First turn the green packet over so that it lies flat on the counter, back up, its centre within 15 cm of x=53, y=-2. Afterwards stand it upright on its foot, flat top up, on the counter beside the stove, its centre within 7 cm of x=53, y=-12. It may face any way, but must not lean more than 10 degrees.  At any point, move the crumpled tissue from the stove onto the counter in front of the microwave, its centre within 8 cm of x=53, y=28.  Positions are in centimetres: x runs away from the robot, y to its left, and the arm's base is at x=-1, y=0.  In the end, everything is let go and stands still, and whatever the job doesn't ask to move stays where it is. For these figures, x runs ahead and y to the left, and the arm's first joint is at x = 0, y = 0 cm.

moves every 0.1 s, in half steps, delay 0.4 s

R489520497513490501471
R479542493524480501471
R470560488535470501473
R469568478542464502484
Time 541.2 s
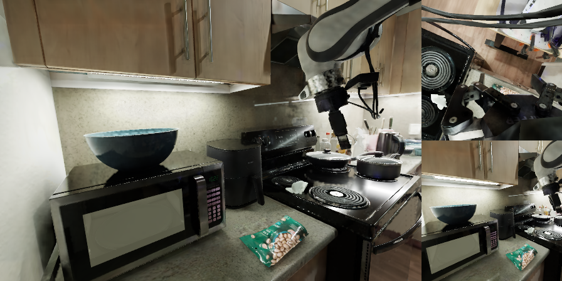C508 R598530369524595482441499419090e628448272

R469568472547462504494
R470566471548464505500
R470564471548464505500
R470564471548466505500
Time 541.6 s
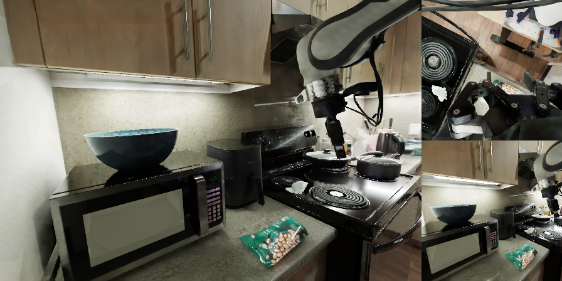C508 R594536371524597493448507415063e630448269

R469566472547466507500
R467566473547466507500
R467566473547464507500
R466564475547464507500
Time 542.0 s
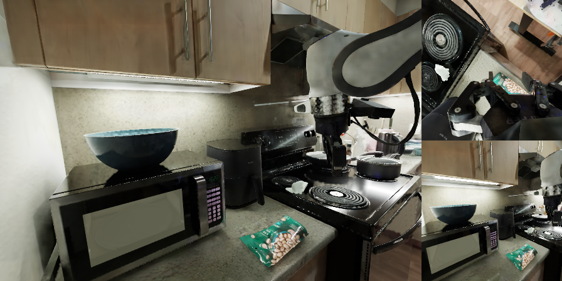C508 R588547368522595521467528410060e636452258

R469564475545466505500
R470564476545468505500
R457566483540468505500e684530678
R450552488528474508500e663526671
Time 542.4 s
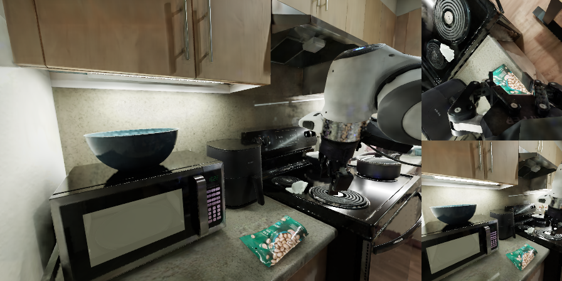C508 R582557366513588545483547413060e642455251

R458540492521482507500e619524642
R467524493513490507500e572518596
R483508497507496504500
R494496503506500503500
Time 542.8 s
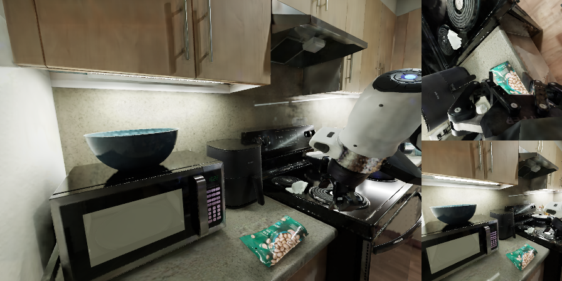C508 R581564364509580559494560420060e649457255

R501492504
R501494504
R501494504
R501496501
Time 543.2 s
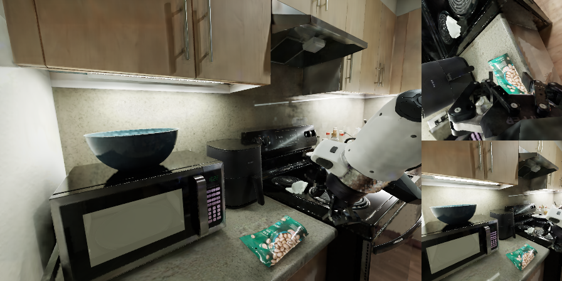C508 R576569363503577564498564423060e661459270

hold
hold
hold
hold
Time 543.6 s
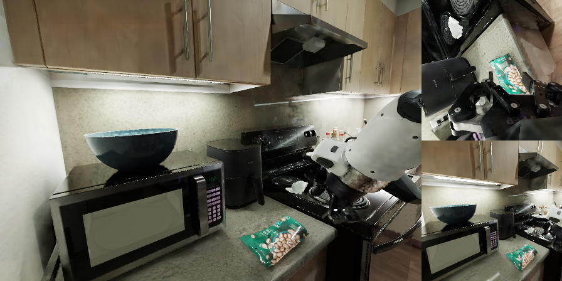C508 R577568364503576565497565424060e662459270

hold
hold
hold
hold
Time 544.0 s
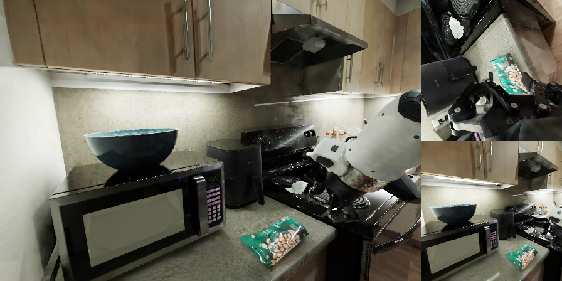C508 R577568364503576565497565424060e663460271

hold
R482522510506498500500
R463544520513496501500
R456556522511496500500
R445576522513494498500
R439584530516494496500
R445576530513494496500
R455582523516494496500
R469580517520494494500
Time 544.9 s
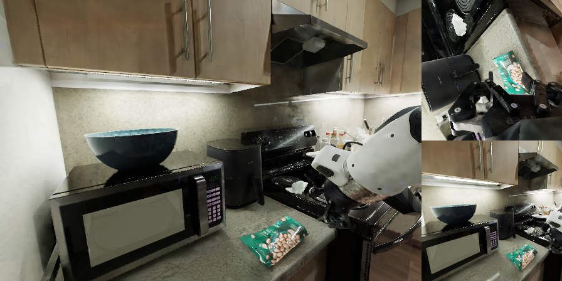C508 R573572365500569572496572431060e654455277

R477574512520494494500
R483558509514494494500
R486548506514494494500
R490542504514496494500
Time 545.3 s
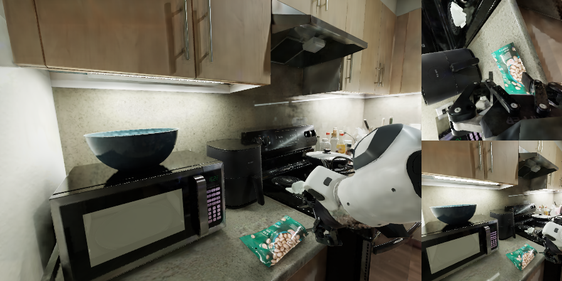C508 R567581367497562578498578438060e635449287

R493540501513496496500
R493538499513496496500
R496536499510496496500
R496536499510496496500
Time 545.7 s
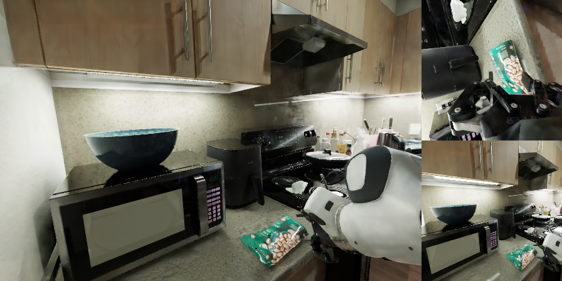C508 R566588367496555583500583444060e619448292

R496534499510496496500
R496534499510498496500
R497530500507498496500
R497524500
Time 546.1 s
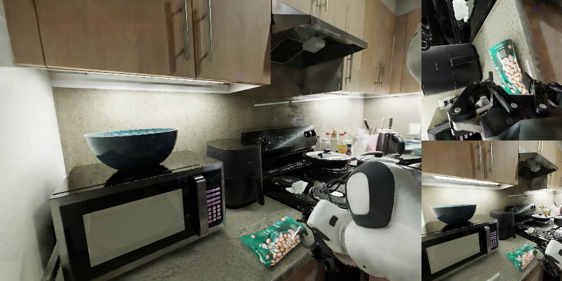C508 R566591366494550586501586449060e610449293

R499520501
R500516503
R500514503
R499512501
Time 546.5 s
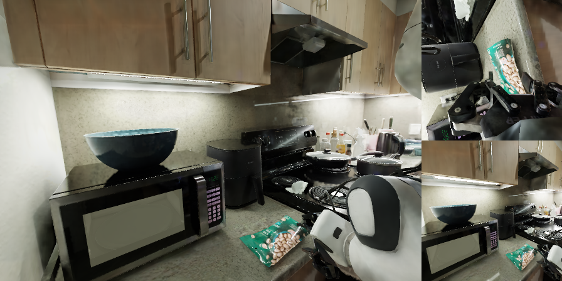C508 R565593366493547588502588453060e603450293

R500512500
R500510500
R501506501
R501504501
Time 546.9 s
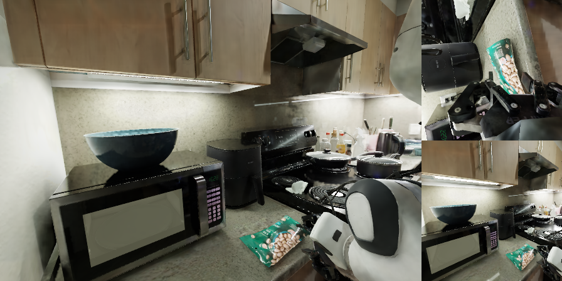C508 R565594366493547588502589454060e600451293

R503500500
hold
R504498499
R504498499
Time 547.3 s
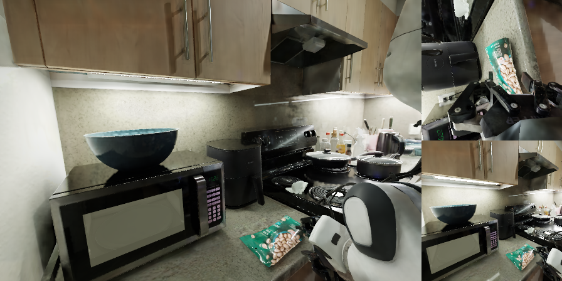C508 R565595366493546588504589454060e598451293

R504498499
hold
hold
hold
hold
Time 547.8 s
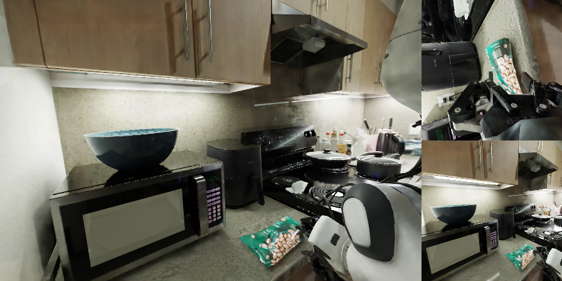C508 R565596366494546588504589454060e597451293

R496516516
R490534533
R485550547
R479562553
R482560541
R482558538497496497500
